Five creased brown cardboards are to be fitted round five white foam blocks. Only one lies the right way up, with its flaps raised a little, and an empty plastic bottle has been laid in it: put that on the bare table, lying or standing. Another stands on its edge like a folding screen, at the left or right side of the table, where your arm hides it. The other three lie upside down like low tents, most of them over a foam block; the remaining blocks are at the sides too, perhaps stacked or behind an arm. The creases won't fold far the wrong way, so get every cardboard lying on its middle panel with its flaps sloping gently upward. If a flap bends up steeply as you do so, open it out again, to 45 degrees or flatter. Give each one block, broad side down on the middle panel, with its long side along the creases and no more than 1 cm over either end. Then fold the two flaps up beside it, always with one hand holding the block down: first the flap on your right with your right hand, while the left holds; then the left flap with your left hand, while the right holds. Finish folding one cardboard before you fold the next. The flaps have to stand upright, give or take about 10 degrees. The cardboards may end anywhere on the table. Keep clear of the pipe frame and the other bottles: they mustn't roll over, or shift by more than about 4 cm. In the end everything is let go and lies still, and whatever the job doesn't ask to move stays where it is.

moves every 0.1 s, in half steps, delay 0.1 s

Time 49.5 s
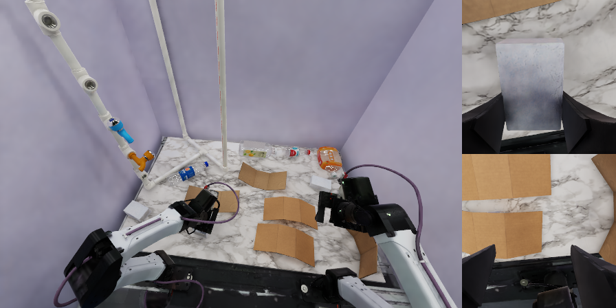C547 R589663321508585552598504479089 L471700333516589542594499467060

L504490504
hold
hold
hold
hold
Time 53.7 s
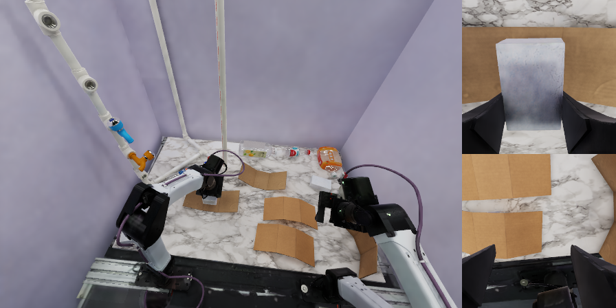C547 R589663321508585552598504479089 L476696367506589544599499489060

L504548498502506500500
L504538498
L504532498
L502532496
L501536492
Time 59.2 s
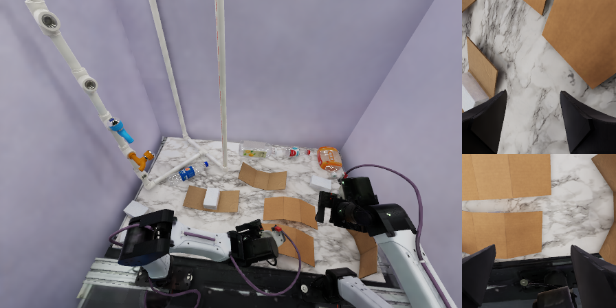C547 R589663321508585552598504479089 L520693322538563567540555426064

L563468467528524503500
L571460466530526503500
L564460477526520499500
L570462464528524501500
L572462462530526501500
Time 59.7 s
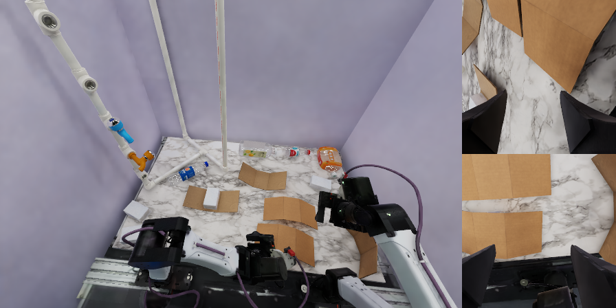C547 R589663321508585552598504479089 L529694314546559566520566428064

L561462471526520499500
L570462462526524499500
L570460462528524501500
L563460471524520497500
L562464465524522499500
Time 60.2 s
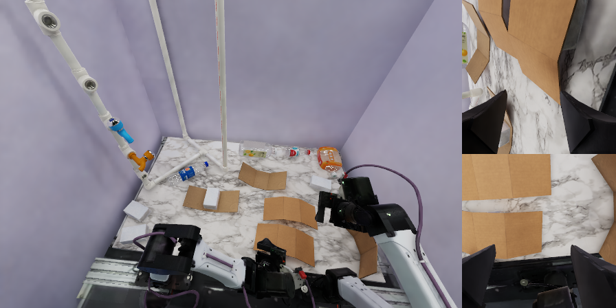C547 R589663321508585552598504479089 L538694306555554564503575434064

L555464470522518498500
L557464471520516498500
L555464470518516496500
L542464481513508494500
L537464486511506493500
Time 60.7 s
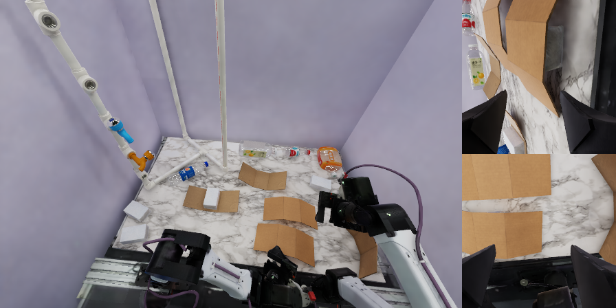C547 R589663321508585552598504479089 L545694300561551560489581442064

L533468486511504493500
L534468484509506493500
L534470484509506493500
L534468484509504493500
L534468484507504491500
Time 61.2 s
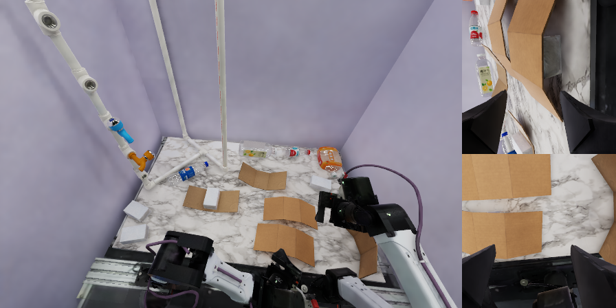C547 R589663321508585552598504479089 L548693297563550559484583447064

L532470484507504491500
L525470489505502489500
L523472493503500490500
L520472496503498490500
L520474496501496490500
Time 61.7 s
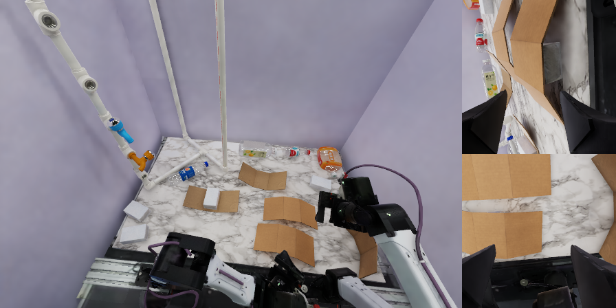C547 R589663321508585552598504479089 L550693296565549558481585450064

L518474496501496490500
L518474496501496490500
L514478496501496492500
L508484497501496494500
L502492500
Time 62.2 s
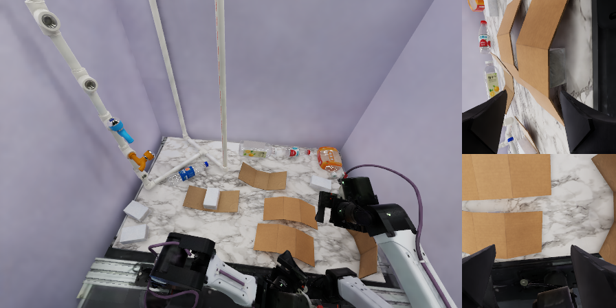C547 R589663321508585552598504479089 L552690295567547558484585450064

hold
hold
hold
hold
hold
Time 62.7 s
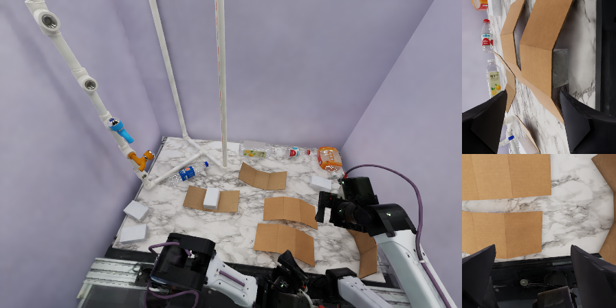C547 R589663321508585552598504479089 L552689295566545559485586451064

L506504499497510494500
L510504499497520490500
L516506500496534484500
L516512500496546482500
L521516508494542483500
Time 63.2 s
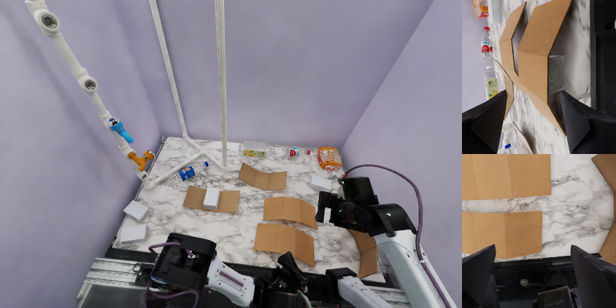C547 R589663321508585552598504479089 L553692294572544554485586450064

L529510511494538479500
L534516512496528480500
L526538517498522486500
L517548526500516496500
L510542537500514500500
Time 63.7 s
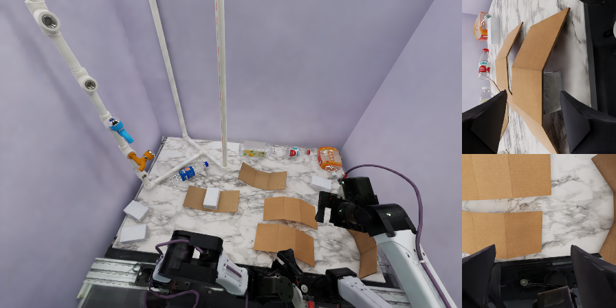C547 R589663321508585552598504479089 L557697298582538543486585450064

L511516545500512498500
L513500549500512496500
L513500543502512498500
L512500537502512502500
L511486523508512499483
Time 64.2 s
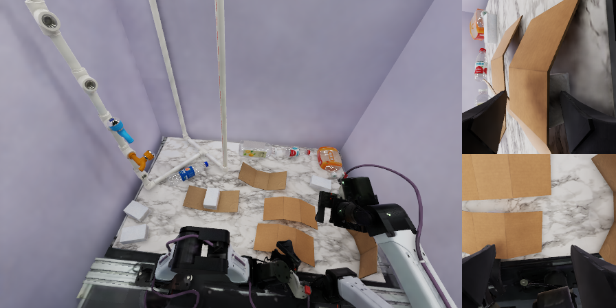C547 R589663321508585552598504479089 L559700308582538542487585449064

L511470513514512496483
L514446515517510494478
L516426520519510494490
L518416532515508492478
L523402544511508491484
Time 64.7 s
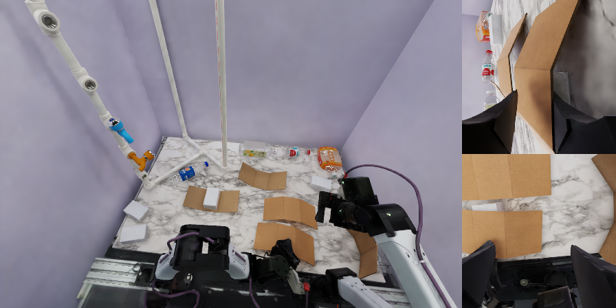C547 R589663321508585552598504479089 L560698311582537543484588455036

L520412538507508491477
L515434528506508495487
L510460513504510500487
L506474503502510502495
L506470501502510500491
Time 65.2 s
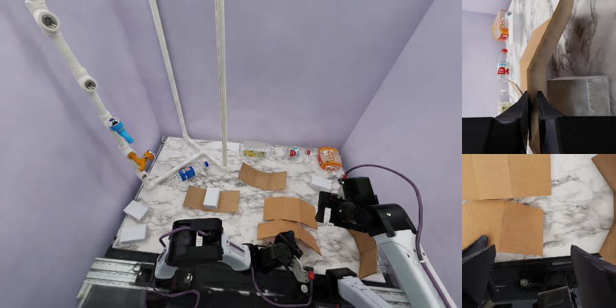C547 R589663321508585552598504479089 L562689318583533545488590458007

L506460501502508498500
L506454501502508496500
L506448503502508496500
L506450503503508494500
L504456504504508496499
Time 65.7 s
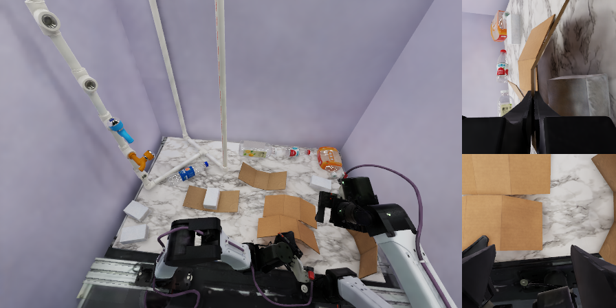C547 R589663321508585552598504479089 L562688318583534544486590458003

L504462502504508496499
L504466502502508496499
L504464502502508496499
L504464502502508496499
L504466502501506494499
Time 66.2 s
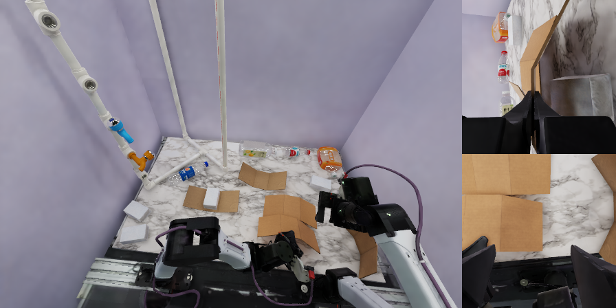C547 R589663321508585552598504479089 L563687318583534544485590458003

L504478500502504496499
L504496498
L502506498
L500506500
L500506500
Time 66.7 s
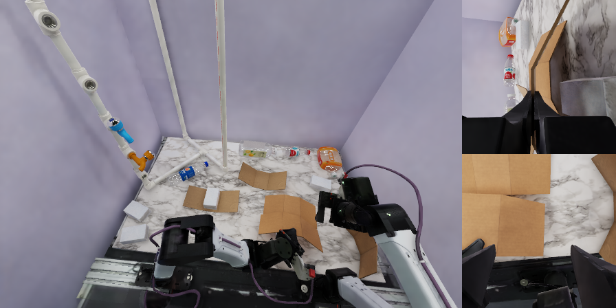C547 R589663321508585552598504479089 L563683318585532542486590459003

L500506500
L500506500
L500506500
L500506500
L500504500
L500504500
L500506500
L500504500
L500504500
L500504500
L500504500
L500504500
L500504500
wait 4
L482480500490500501499
L464462500478498502499
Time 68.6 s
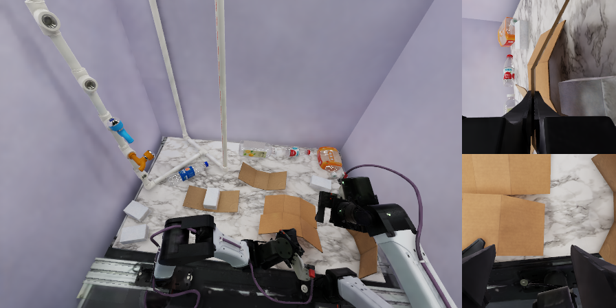C547 R589663321508585552598504479089 L563683318585532542486590459003

L438436501462496506499
L418408503452494505499
L405410500444494506499
L403432495439496513499
L400468489436498519499
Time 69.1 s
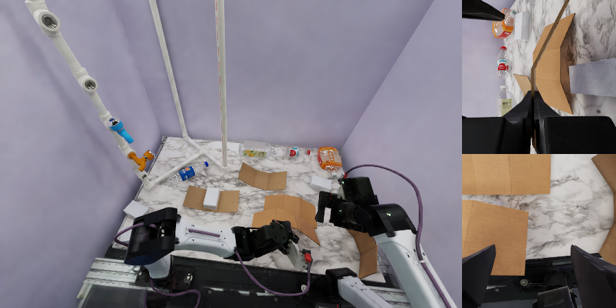C547 R589663321508585552598504479089 L553667320584538537489581442003

L396490483434500525499
L417510481450500522499
L417508477450502520499
L415504475448502518499
L403498481439500517499
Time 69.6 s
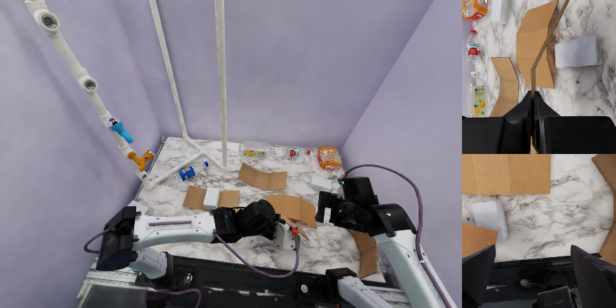C547 R589663321508585552598504479089 L539662321580554526485560421003

L398486483437498513499
L398494473435500513499
L398508465433502514499
L399524461433504515499
L397530459431504514499
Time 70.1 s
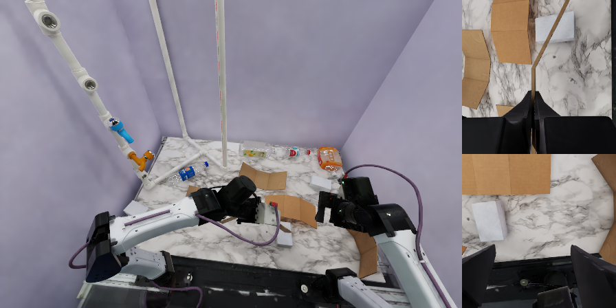C547 R589663321508585552598504479089 L523659324576564511487531406003

L401534457433504512499
L402536455433506510499
L406544450433508510499
L406552448433510510499
L430548445445512508499
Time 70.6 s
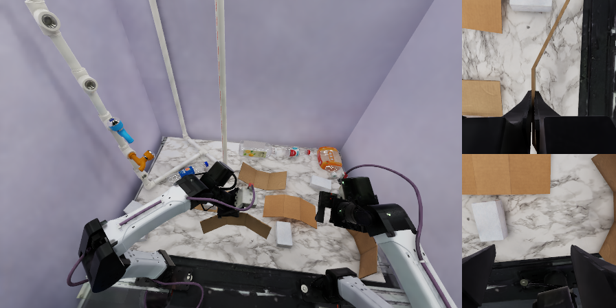C547 R589663321508585552598504479089 L506664325572569493492498400003

L431560443445512508499
L431568441445512508499
L435564445446510506499
L432570449446506506499
L439564444448508504499
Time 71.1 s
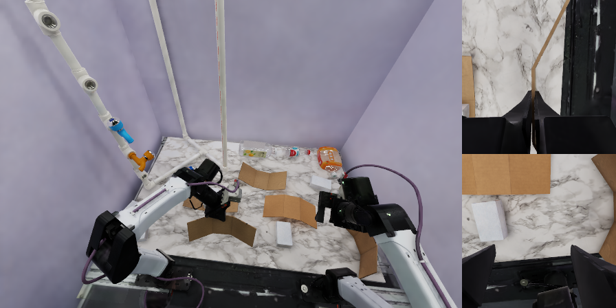C547 R589663321508585552598504479089 L494674325569569477493474404003

L441558444450506502499
L458540446458506501499
L470532445466506498499
L480526446471506495499
L480530448471504495499
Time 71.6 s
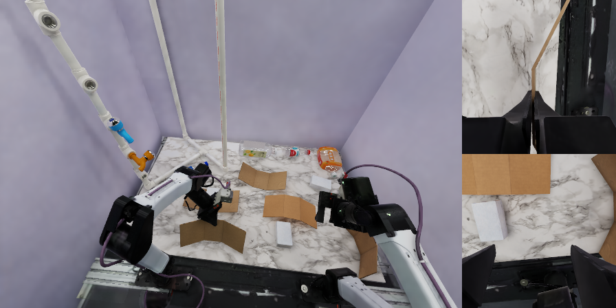C547 R589663321508585552598504479089 L486683325566567466493460408003

L481530452470502497499
L485522453472502497499
L491516457475502497499
L495514454477502494499
L495516454479500494499
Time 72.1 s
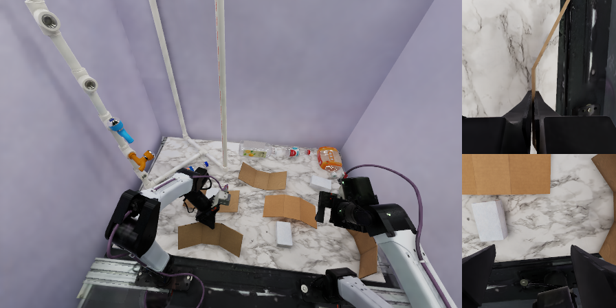C547 R589663321508585552598504479089 L484688324565566462493456411003

L495518456479500494499
L498514460481498496499
L498508464481498494499
L498506464481500496499
L496506464482500498499
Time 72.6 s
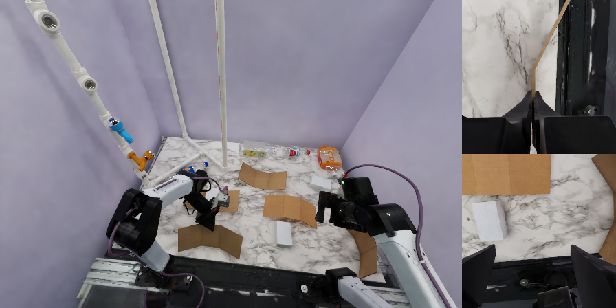C547 R589663321508585552598504479089 L484690323566564461492454411003

L496506464484500498499
L494506464484500498499
L494506464484500498499
L494504468486500500499
L493504471488500501499
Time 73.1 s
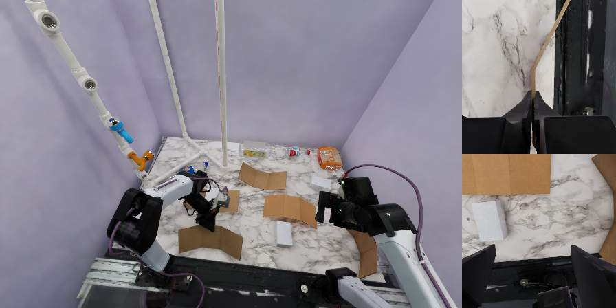C547 R589663321508585552598504479089 L484690322567562460492452412003

L493504475488500501499
L494502481492500503499
L495500489494502503499
L495500492
L496498496
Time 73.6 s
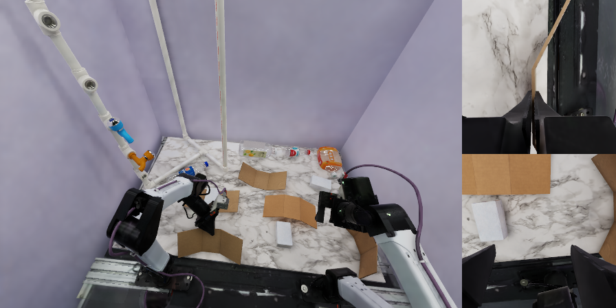C547 R589663321508585552598504479089 L484691319568560457491448415003

hold
hold
hold
L500498504
L503498506
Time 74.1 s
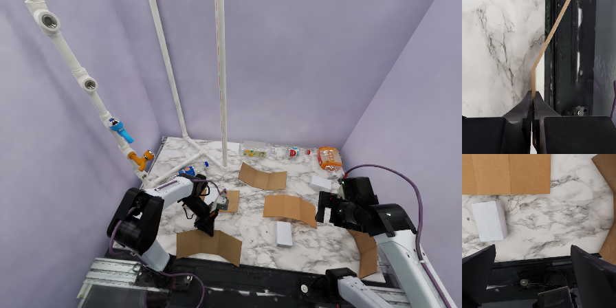C547 R589663321508585552598504479089 L483691318567560456491447416003

L503498506
L503498506
L503498506
L503498506
L503498506
L503498506
L503498506
R480520498502500498500 L502500504502498500514
R462540498502498498500 L502504500502498500512
R445562496504496498500 L502512504502498500522
R444570500508502497500 L503520510502500500512
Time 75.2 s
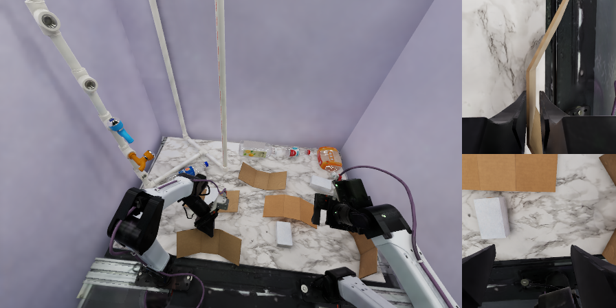C547 R584666320506585552599503484089 L483691318567560456491448415015

R449564508512508497500 L501526512500498500509
R447560512516510498500 L502534518500498500508
R447558516516512498500 L501538526502498500508
R447562516516512498500 L502540532502500500506
R447564516514510498500 L502546532504500500509
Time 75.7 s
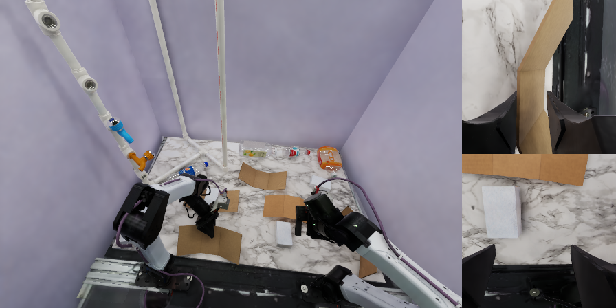C547 R572679318505584554599501490089 L484696320567560455492446416032

R445566516516510498500 L504546534506502497509
R445564516516510498500 L504546532510500497506
R443560516518508500500 L504546536510500497507
R448556518516508502500 L504544538510500497507
R464540518516510502500 L504534532508502497505
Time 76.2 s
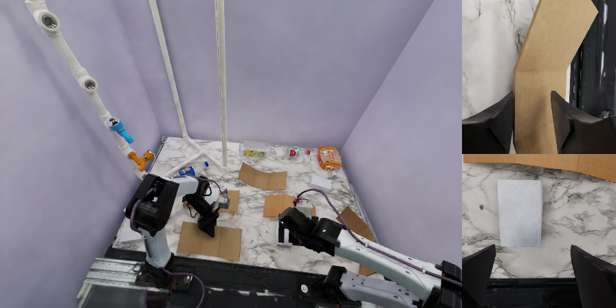C547 R561693318506583556600498492089 L484704325566560455493445417044

R482520518514510502500 L504522536508502497500
R496504515512510503500 L505510542508502497500
R503500512510508499500 L503498544508500497500
R509502507506506497500 L500492538
R511504505506504495500 L499486524
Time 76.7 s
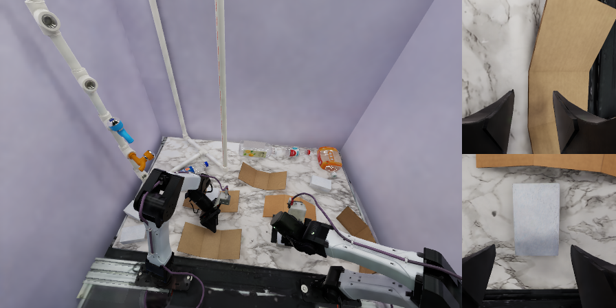C547 R556696319505581559599502489089 L485707332567560457492448415046

R510504503504504496500 L497488508
R510504501504502496500 L496488500
R508504499 L494488497494502503500
R504502500 L494484499
L494482501
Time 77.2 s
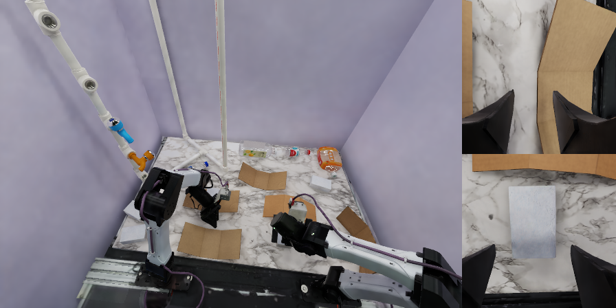C547 R557696320507579560599500487089 L486704336568560458491450414046

L494482499
L493486495
L493492495
L495496492
L495498492
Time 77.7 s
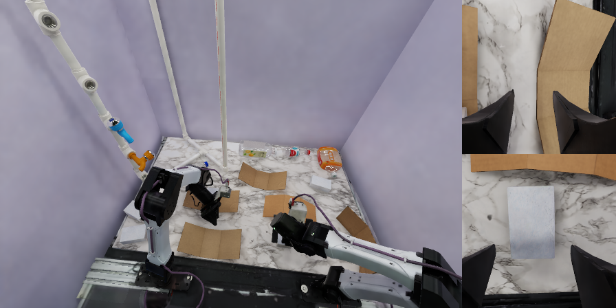C547 R558697320508579561599500487089 L486702337567560457491449414046

L495498494
L495498494
L495498494
L496500496
L498500498
